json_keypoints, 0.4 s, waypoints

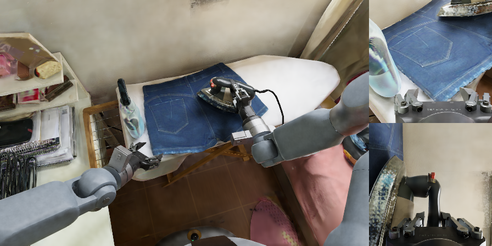R 616 -220 114, 98 11 -14, 14 0 99, 28. L 438 103 42, 53 -47 -70, -67 -74 0, 76. Camera 124 44 891, 42 -7 -90, -17 -99 0
{"right": {"points": [498.3, -233.9, 130.0, 613.2, -220.3, 89.9, 619.7, -220.0, 137.6]}, "left": {"points": [374.4, 160.1, 126.5, 405.7, 67.7, 41.9, 469.8, 138.7, 42.0]}}

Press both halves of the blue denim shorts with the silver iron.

{"right": {"points": [504.6, -232.1, 134.3, 622.0, -212.2, 116.4, 623.3, -211.8, 136.4]}, "left": {"points": [379.0, 157.4, 123.1, 410.5, 64.8, 38.6, 474.5, 136.2, 38.7]}}
